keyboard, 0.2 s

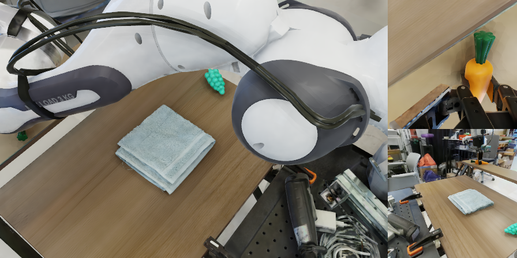R -362 635 487, -13 98 18, -95 -7 -30, 27. Camera 780, 0 81 58, 100 0 0

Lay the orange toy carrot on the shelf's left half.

> x27
